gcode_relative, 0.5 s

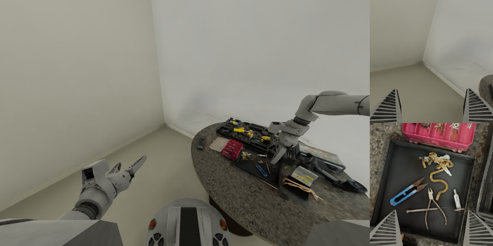R 338 -509 92, 6 11 -99, 88 -48 0, 119. L 218 272 175, 93 2 -36, 13 -95 27, 119. Base. Camera -120 23 583, 86 0 -51, 0 -100 0

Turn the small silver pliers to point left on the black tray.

M2
